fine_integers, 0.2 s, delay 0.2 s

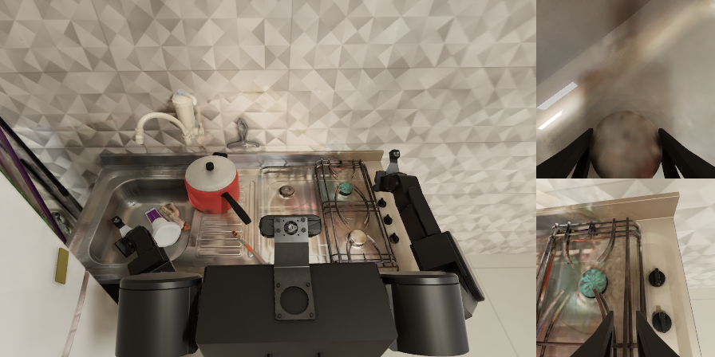R 587 -363 270, 74 10 -66, 1 -99 -14, 19. L 481 558 41, 38 50 -78, 78 -62 -1, 56. Camera -188 34 1092, 69 0 -72, -1 -100 0
58716,-36349,27037,-27531,754,-12266,1883,48132,55759,4132,-24438,-11735,-8504,5626

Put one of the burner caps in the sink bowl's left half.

58724,-36320,27043,-27524,736,-12261,2016,48358,56382,3381,-24453,-11961,-8401,1604
